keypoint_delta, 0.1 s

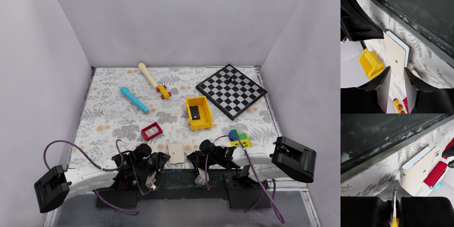R 91 941 312, -68 74 -1, -74 -68 2, 0. L -22 906 298, 80 60 6, -60 80 -7, 24. Camera 953, 0 85 53, 100 1 0

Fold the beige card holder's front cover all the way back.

R496497501494495505495494505 L499517500498500506495508505
